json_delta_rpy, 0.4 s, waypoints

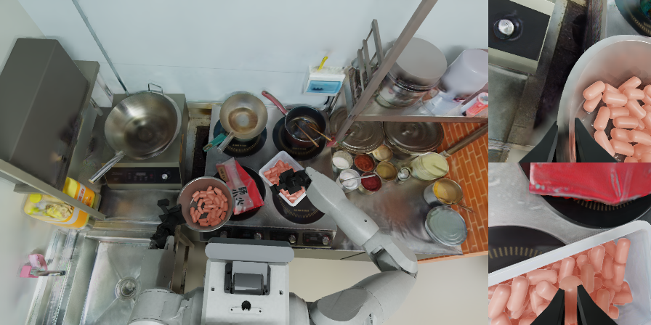R 530 -151 125, 12 34 -93, 83 48 28, 9. L 404 314 97, 80 -7 -60, 18 -92 34, 13. Camera 76 18 1408, 40 1 -92, 6 -100 2

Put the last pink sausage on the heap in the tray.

{"right": {"position": {"x": 20.5, "y": -57.2, "z": -39.5}, "rotation": {"roll": -0.4, "pitch": 0.0, "yaw": -0.9}, "grip": 0.07}, "left": {"position": {"x": -0.2, "y": -3.4, "z": -1.0}, "rotation": {"roll": -0.2, "pitch": 0.1, "yaw": -0.5}, "grip": 0.09}}
